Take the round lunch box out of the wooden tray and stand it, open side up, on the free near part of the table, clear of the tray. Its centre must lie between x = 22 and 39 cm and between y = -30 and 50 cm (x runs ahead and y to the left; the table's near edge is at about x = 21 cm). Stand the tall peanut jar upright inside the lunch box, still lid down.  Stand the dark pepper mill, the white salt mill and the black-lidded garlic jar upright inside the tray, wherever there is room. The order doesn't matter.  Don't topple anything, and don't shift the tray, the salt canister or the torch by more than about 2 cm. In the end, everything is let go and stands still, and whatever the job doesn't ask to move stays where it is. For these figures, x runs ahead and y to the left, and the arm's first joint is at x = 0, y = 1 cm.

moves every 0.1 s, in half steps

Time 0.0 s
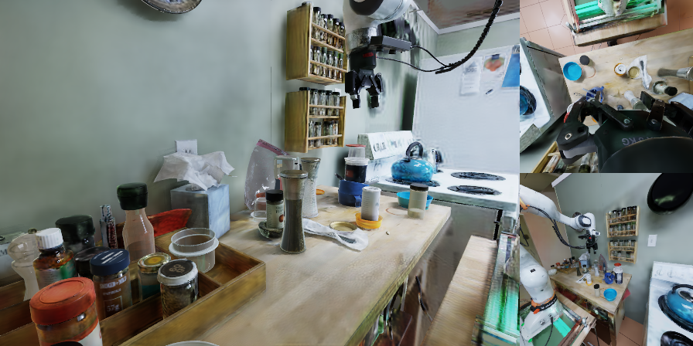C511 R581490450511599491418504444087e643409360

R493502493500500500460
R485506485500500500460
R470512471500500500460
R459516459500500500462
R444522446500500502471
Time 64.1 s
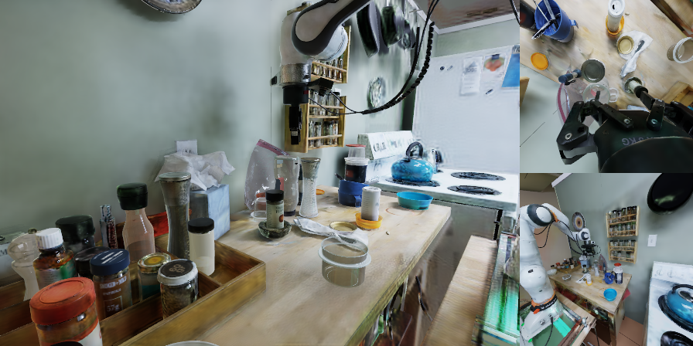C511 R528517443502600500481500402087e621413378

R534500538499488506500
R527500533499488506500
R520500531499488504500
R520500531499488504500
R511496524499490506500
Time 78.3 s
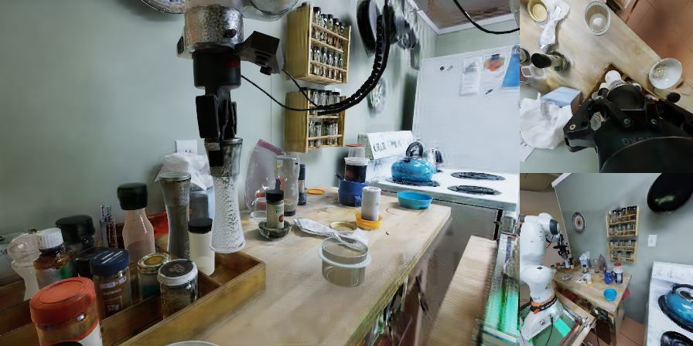C511 R485518354502600499487500401063e599422373

R489568498
R491556498
R491552498
R492550500
R494548499
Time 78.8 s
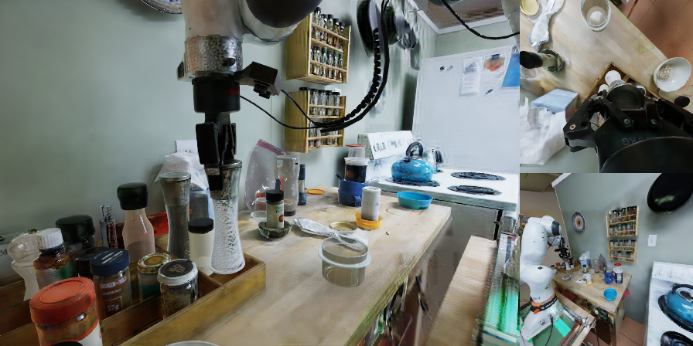C511 R485526354502600499487500401063e596424374

R494546499
R496540499
R496536499
R495534497
R495534497
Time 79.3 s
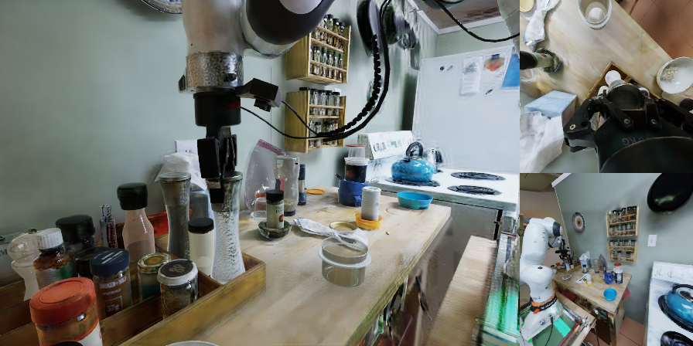C511 R485531354502600499487499401063e595425375

R495534497
R496528499
R494522499
R494516499
R494514499
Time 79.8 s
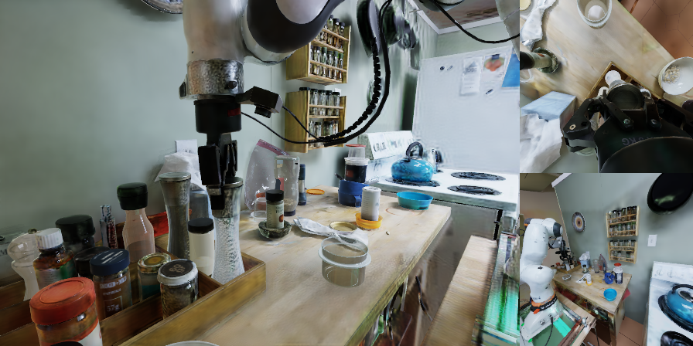C511 R485533354502600499487499401063e594425375

R493514497
R493514497
R498512498
R500508498
hold
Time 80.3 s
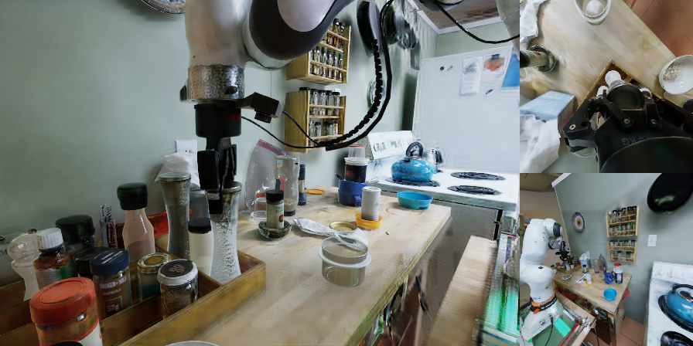C511 R484535353500600499487499401063e594426375

hold
hold
hold
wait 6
R500496502502500500517
R502498502502498500517
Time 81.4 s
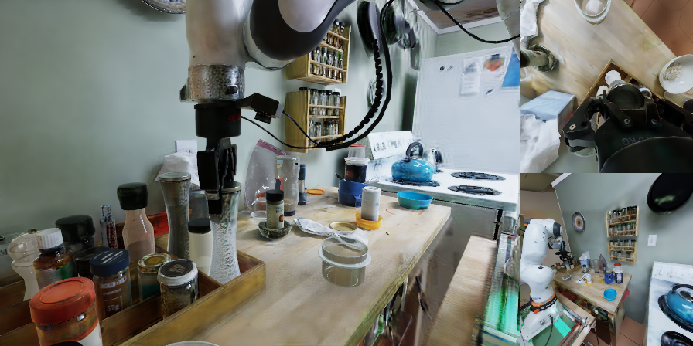C511 R484535354500600499487499401065e594425375

R502498502502500500517
R502500502500500498511
R506508499
R506514499
R508516498
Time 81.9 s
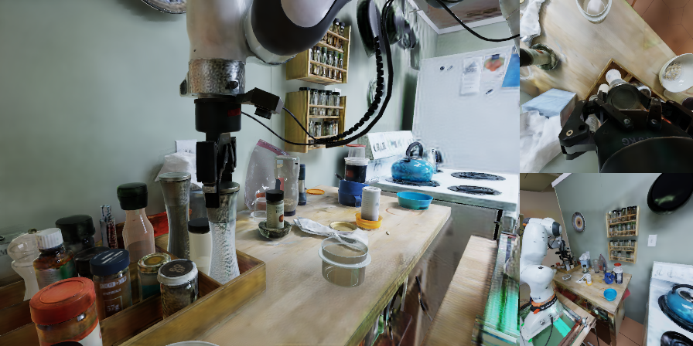C511 R484533354498600500487500401080e595425375

R505514497
R504512497
R501506496
hold
hold
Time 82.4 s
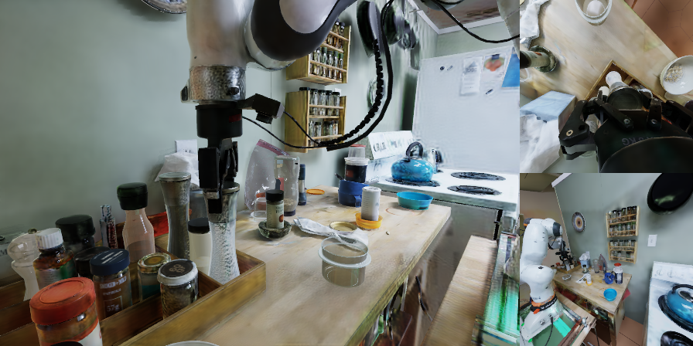C511 R485535354500600500487500401080e594425375

R498496498
R496496499
R496496499
R496496499
hold
hold
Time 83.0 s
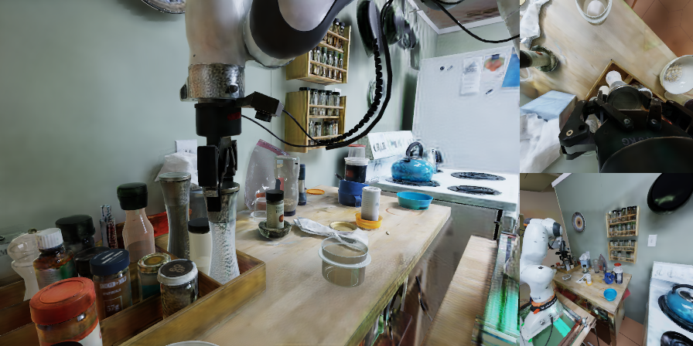C511 R484535354500600500487500401080e594425375

hold
hold
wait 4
R502480498
R502460500
R502432500
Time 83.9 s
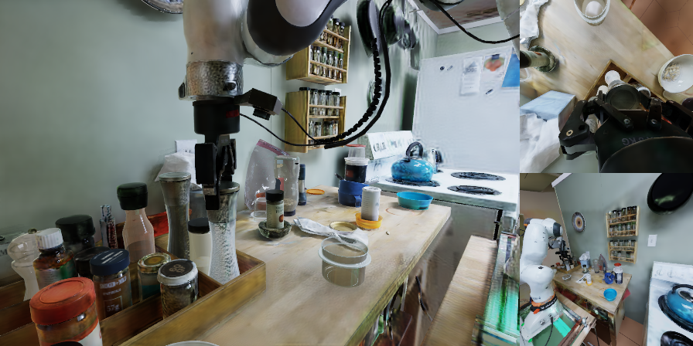C511 R484533353501600498486499401080e594425375

R503408504
R511398516
R518396531
R529410553502498502508
R535424573502498502508
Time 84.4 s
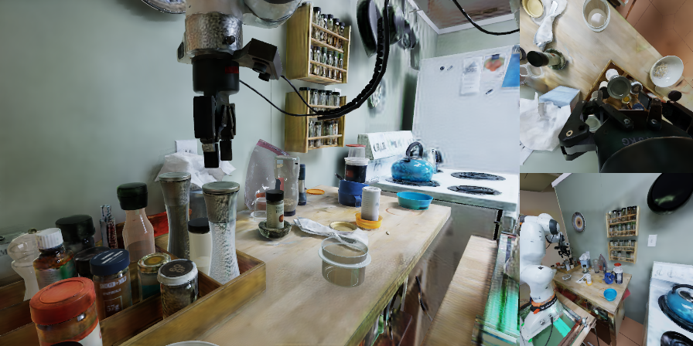C511 R484516356500600498487498401084e599421373

R539442586502500502507
R545456593
R550472598
R555484601
R557494603504502501500
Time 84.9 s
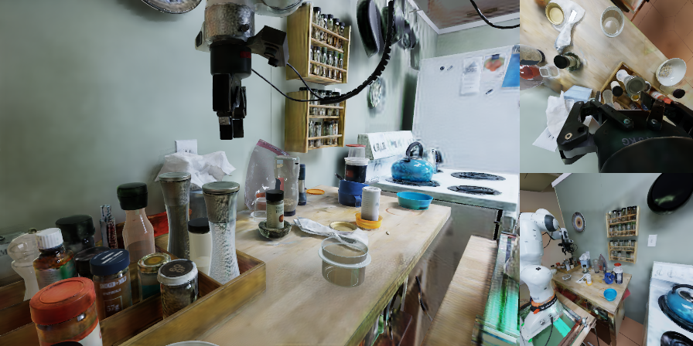C511 R489509372500600497486497401087e606418373

R557498603506504501500
R557504603506504501500
R557506601504504501500
R555508601
R553508602
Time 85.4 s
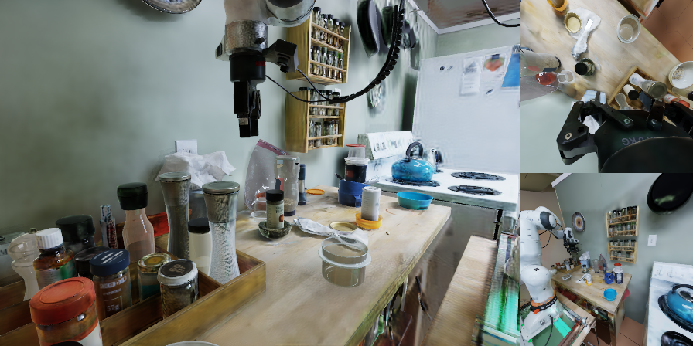C511 R496509389502600497484498401087e611416374

R551510602505502503500
R549510602505504505500
R546510601505504505500
R544510601505504507500
R544510599505504507500
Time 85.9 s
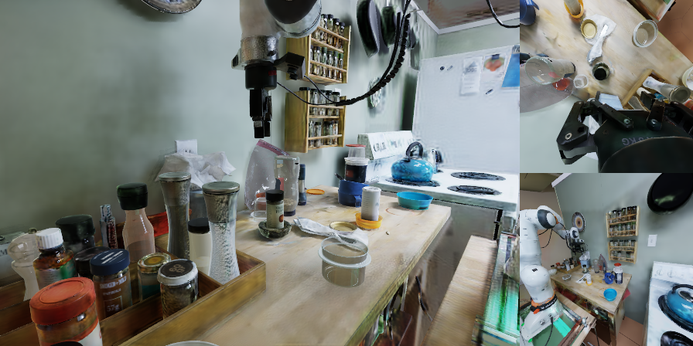C511 R503510407503600497481498402087e613415376

R544510599505502507500
R544512599505502507500
R544512599505502505500
R542512598505504505500
R540514598505504505500
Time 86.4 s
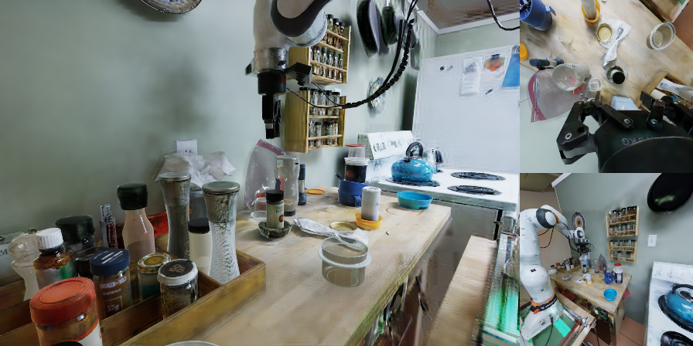C511 R510511424503600498479498402087e615415379

R538516599505504507500
R536520601505502507500
R534524601503502505500
R534526601503502505500
R521522575503500505500
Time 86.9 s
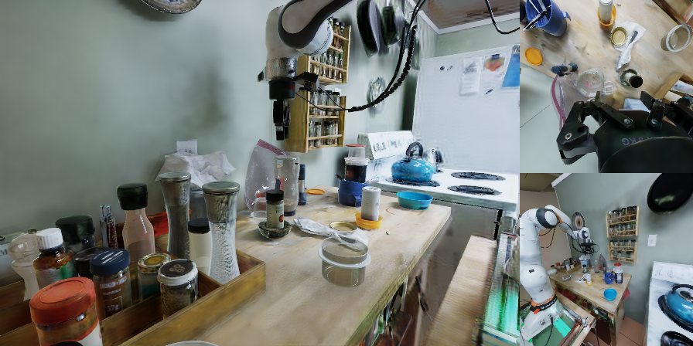C511 R518514440502600498477498403087e616416382

R514520571505500505500
R511516565505498505500
R511516565505498505500
R507514558505498505500
R507516554505500505500
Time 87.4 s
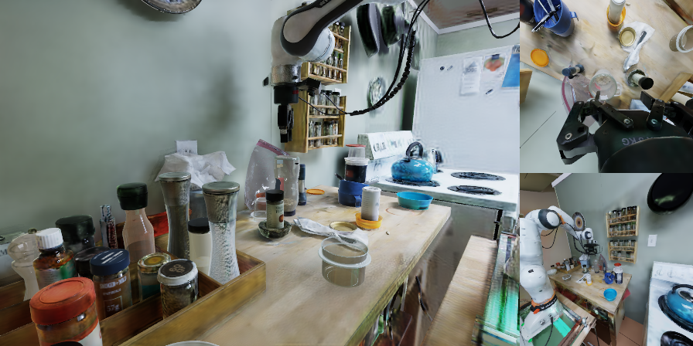C511 R521516449501600497476497403087e615417385

R505518548505500503500
R505520544507498503500
R505518544507498503500
R504518542507498503500
R504516542507498503500
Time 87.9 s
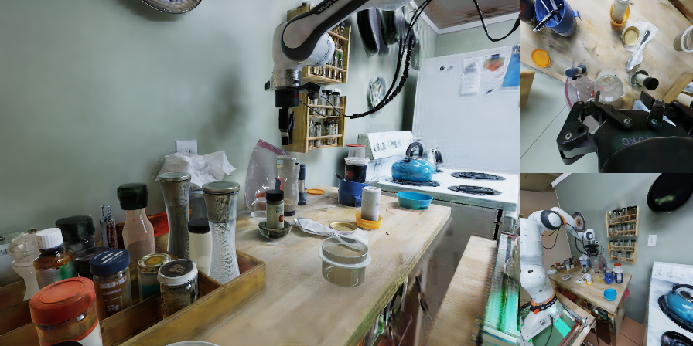C511 R522518452501600496476497403087e615418387

R505516544507498505500
R504516542509498504500
R503514538509498502500
R504510532509498502500
R501508528509498502500
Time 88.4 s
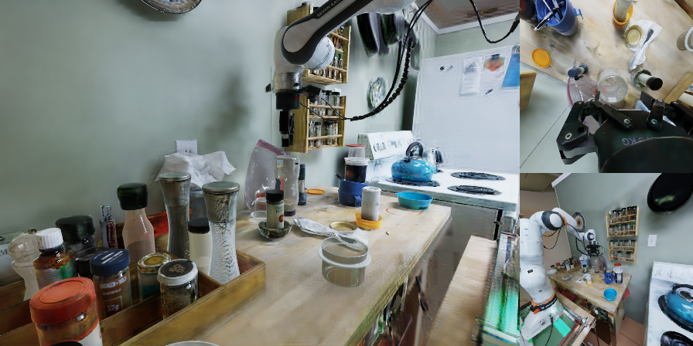C511 R522519455501600496476496403087e614419389

R501506526509498502500
R503506526509498502500
R503506526509498502500
R504506522506498501500
R505506513
R503504505
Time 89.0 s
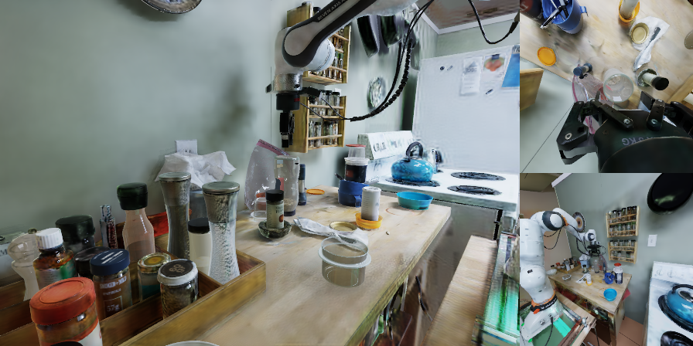C511 R522520458500600499476499403087e614419389

hold
R501500496
R501500496
R501500496
R501500496
hold
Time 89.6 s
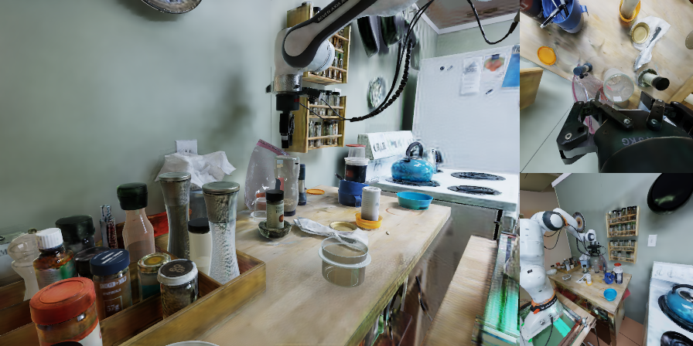C511 R522520458500600499477499403087e614419390

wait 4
R500506500
R498514500
R498526500
R498534500
R496540503
R496542503
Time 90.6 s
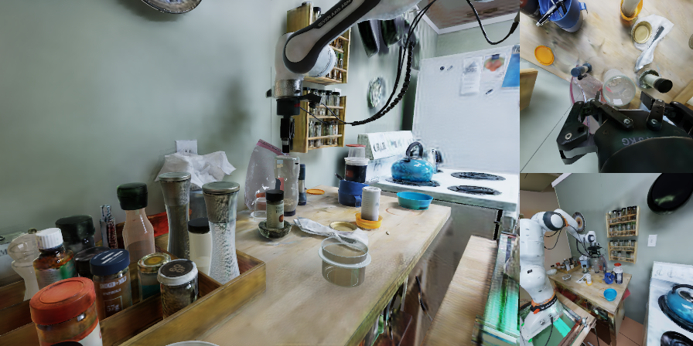C511 R523525458500600500477500403087e614419390

R496540503
R496534503
R496528503
R497526505
R497524505
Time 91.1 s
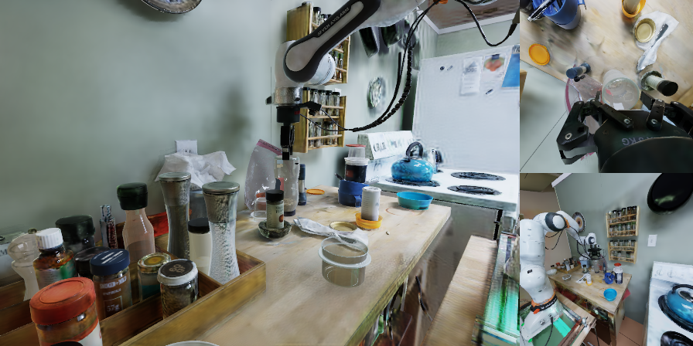C511 R523530457500600499478499402087e613420392

R497524505
R497518505
R497514505
R497508505
R497506505
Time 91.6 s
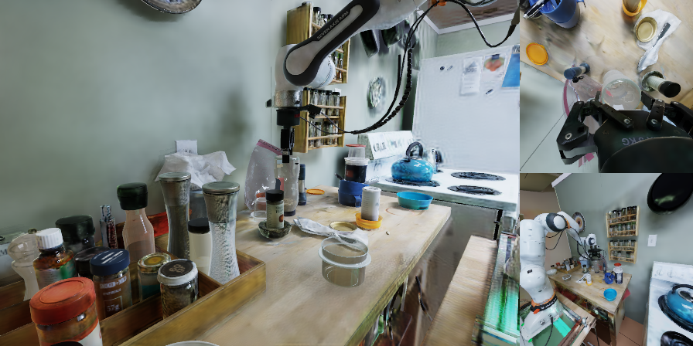C511 R523532457500600499478499402087e612421392

R497506505500504500460
R497506505500504500460
R499506504500504500460
R499506504500504500460
R499506504500502500460
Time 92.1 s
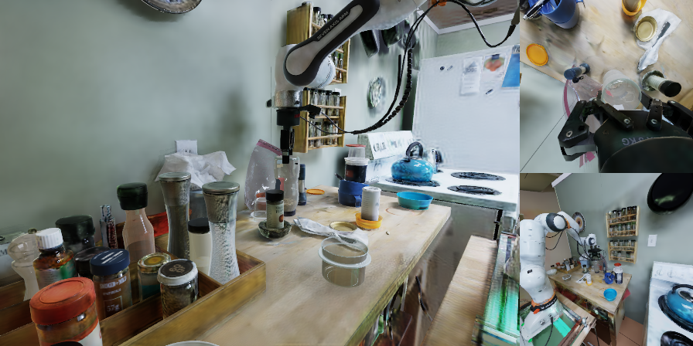C511 R523532457500600499477499403082e612421392

R499506504500502500460
R496506503
R496506503
R496506501
R496506501
R496506501
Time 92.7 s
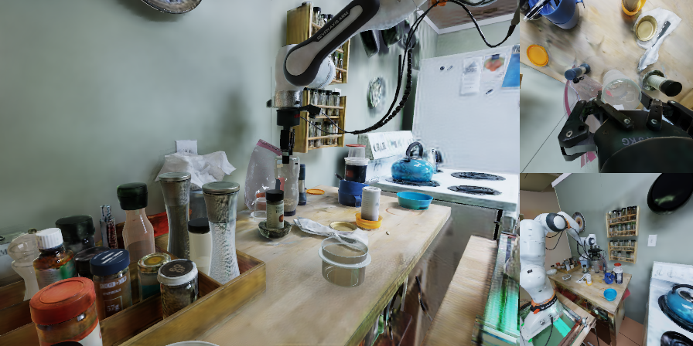C511 R523532458500600500476500403082e612421392

R496506501
R498506500
R498506500
R498506500
R498506500
R498506500
R502494498
R503484495
R511462492
R515442485
R526416475
R533392463
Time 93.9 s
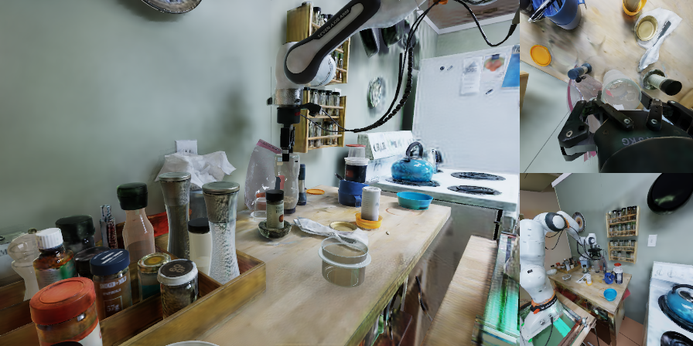C511 R523529458499600501476501403082e613420391

R546382442
R553380426
R558394409
R561408396496494499490
R556422383496494499490
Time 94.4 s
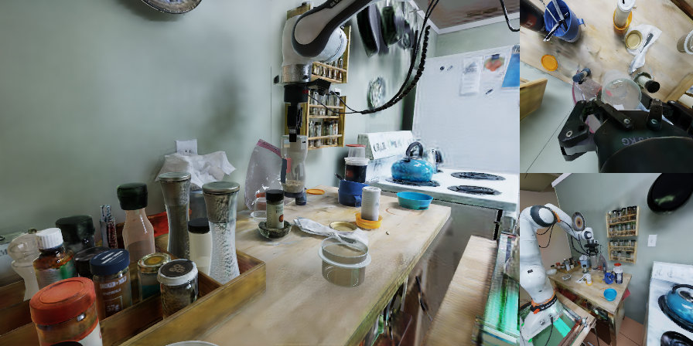C511 R528514451499600502474501403082e620414380

R553432375496494499490
R548440372496494499490
R544444371496494499490
R542448371
R540452370
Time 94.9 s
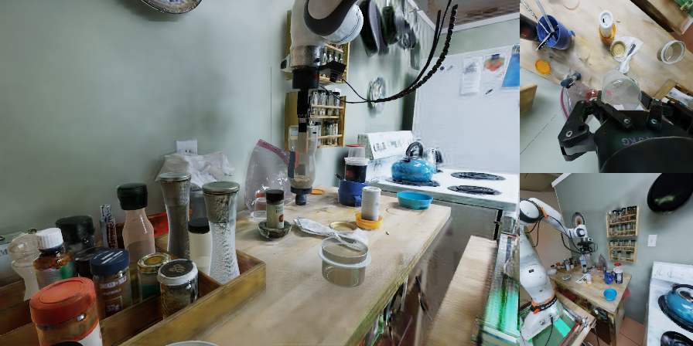C511 R532506433499600501477500403082e628410367

R538456370
R538460370
R538462370
R538466372
R538468372
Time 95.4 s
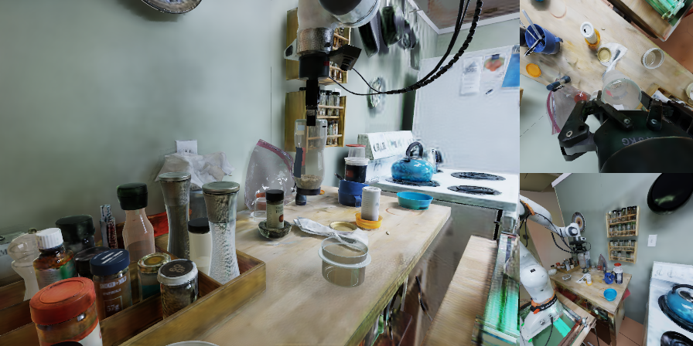C511 R534502415499600500477500403082e636410355

R538472374
R538476374
R538478374
R538482374
R539484376
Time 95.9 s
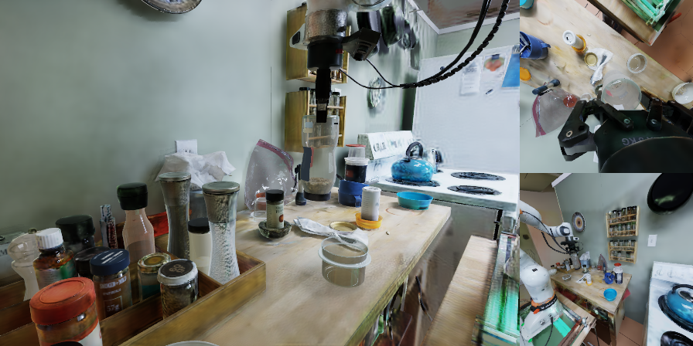C511 R535501396499600500477500403082e643411346

R539488378
R540490380
R540496380
R538502382
R536500413
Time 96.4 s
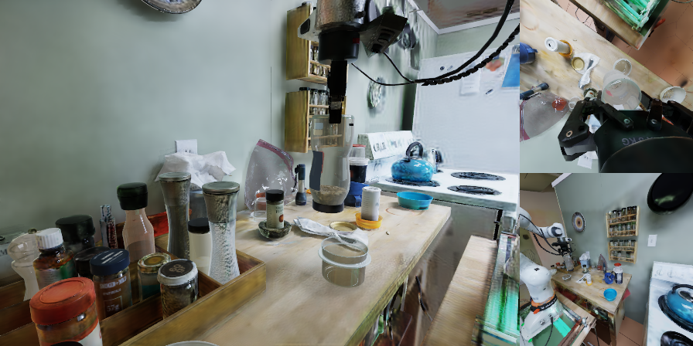C511 R537502377498600500478500403082e650413340

R536508424
R532514433
R530518433
R524514446
R521516461
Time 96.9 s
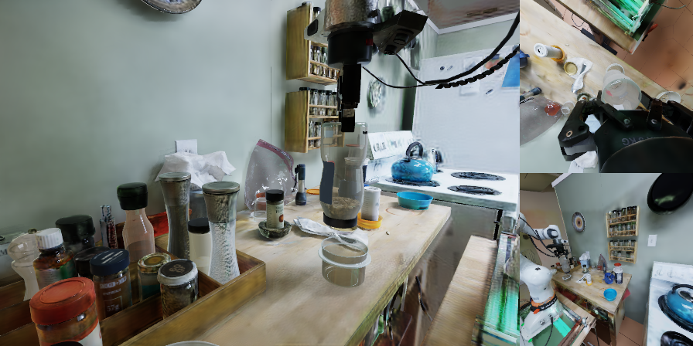C511 R540505367500600500477500403082e653414338

R517518472
R514520477
R512520479
R510518480
R510516478
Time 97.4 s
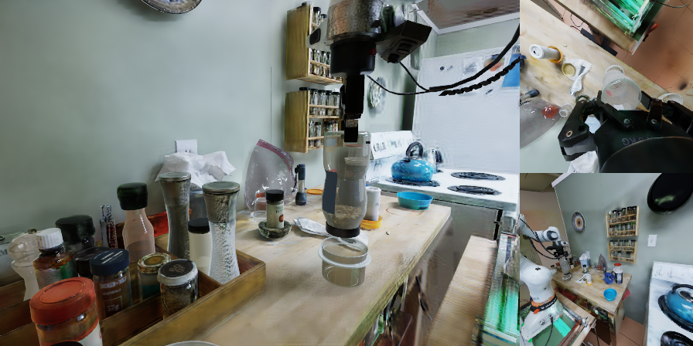C511 R541509366500600500477500403082e654414337

R508516478
R508516478
R508512478
R506506480
R506502480
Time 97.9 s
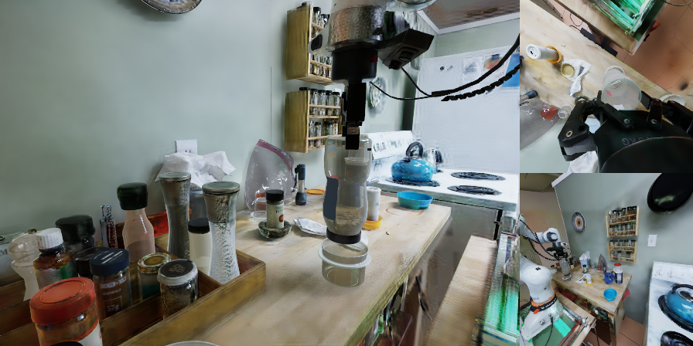C511 R542512366500600500477500403082e654414337

R505498483
R504498481
R504498481
R506498487
R507496493
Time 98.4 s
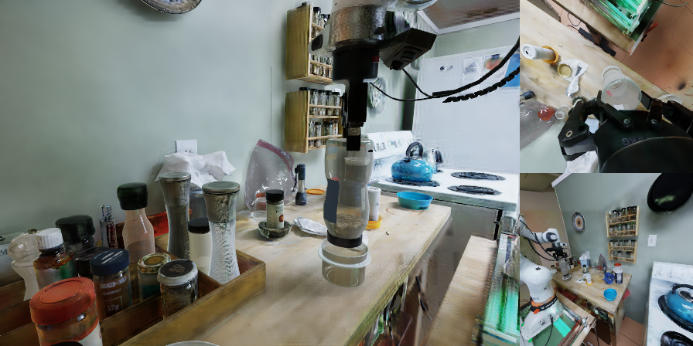C511 R541512363500600499477499403082e654414337

R508496500
R507496503
R505496505
R503498504
hold
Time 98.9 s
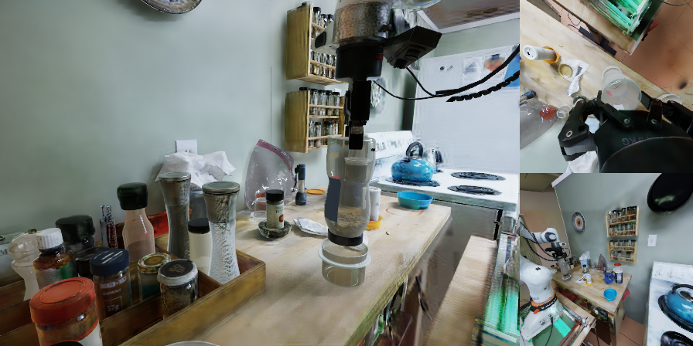C511 R542512363499600500477500403082e656415335

hold
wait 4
R498502498
R496502499
R496508499
R496514499
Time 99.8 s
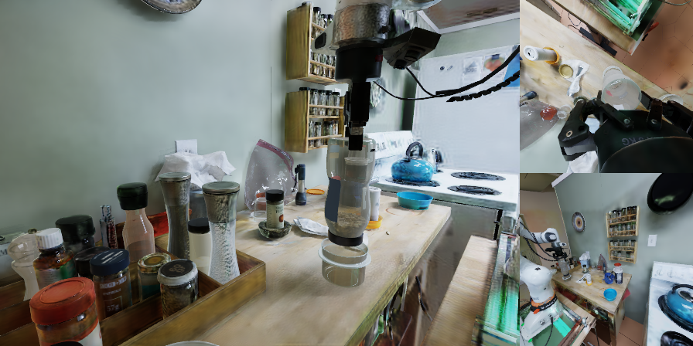C511 R542512364499600500476500403082e655415335

R496520499
R494526501
R494532501
R490538502
R488546502
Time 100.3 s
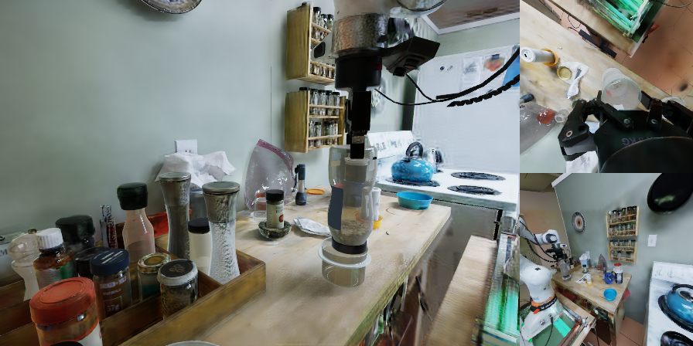C511 R543516363501600499477500403082e653414336

R489552504
R491552504
R491550504
R490542502
R490536502
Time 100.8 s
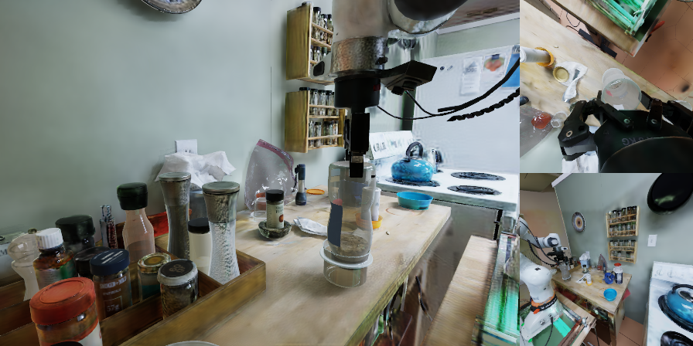C511 R543524363501600499477500403082e650413337

R490530502
R490528502
R490526502
R492528500
R492522500
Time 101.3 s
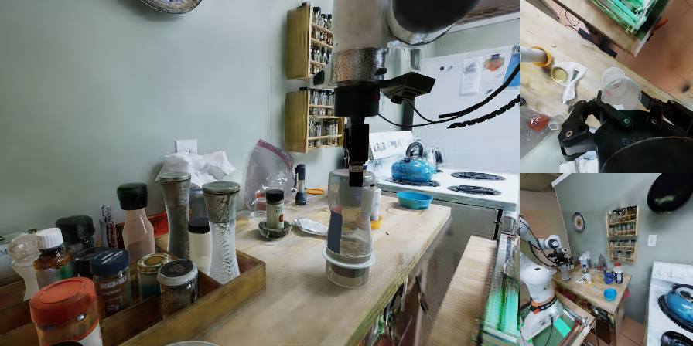C511 R543528364501600499477500403082e649413338

R490516500
R490512500
R490508502
R490508502
R490508502
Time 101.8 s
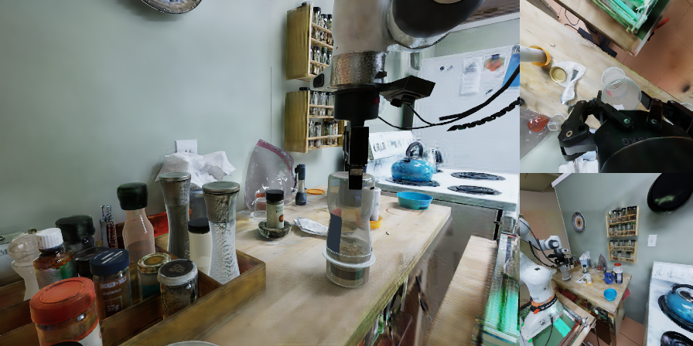C511 R543529364501600499477500403082e648413339

R492506500
R496506499
R497502496
hold
hold
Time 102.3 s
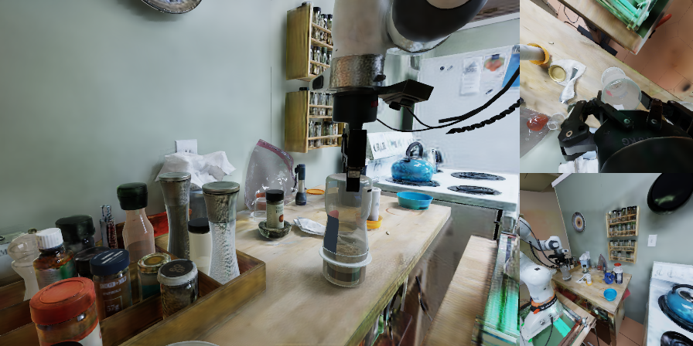C511 R542530364499600500477499403082e648413339

hold
R500498498500500500514
R500498498500500500506
R500498498500500500506
hold
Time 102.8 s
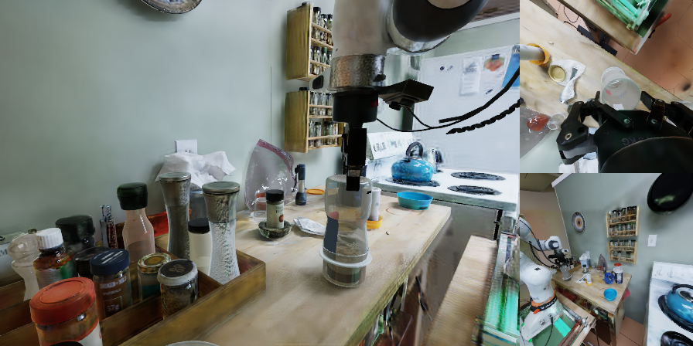C511 R542529364499600500477500403088e648413339

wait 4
R502490502
R504480501
R504464501
R506450501
R508434498
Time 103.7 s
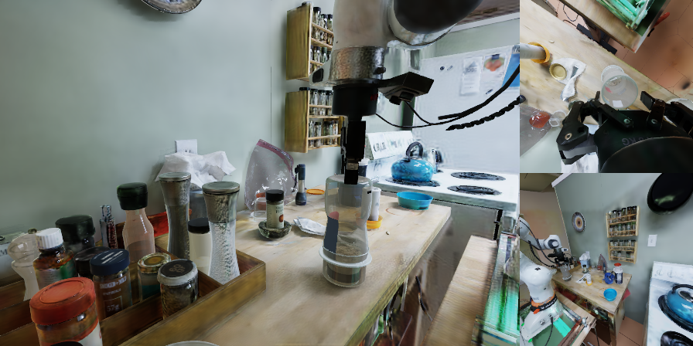C511 R541526364498600500476499403088e650413338

R510424498
R510418500
R510418500
R513442502501498494500
R513464504501498494500
